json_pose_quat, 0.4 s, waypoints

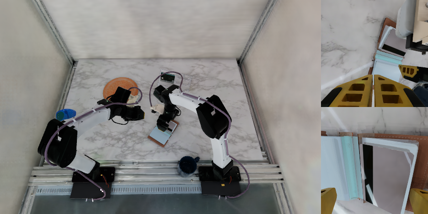R 257 -55 37, -18 8 -98, 83 -53 -19, 77. L 268 74 97, 17 -61 -78, -20 -79 58, 0. Camera -173 -10 954, 51 -1 -86, -1 -100 1
{"right": {"position": [0.257, -0.055, 0.037], "rotation": [0.077, -0.872, -0.480, 0.061], "gripper": 0.077}, "left": {"position": [0.268, 0.074, 0.097], "rotation": [0.314, 0.940, -0.068, 0.111], "gripper": 0.000}}

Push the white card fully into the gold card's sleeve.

{"right": {"position": [0.210, -0.023, 0.057], "rotation": [0.111, -0.869, -0.477, 0.070], "gripper": 0.093}, "left": {"rotation": [0.314, 0.940, -0.069, 0.112]}}
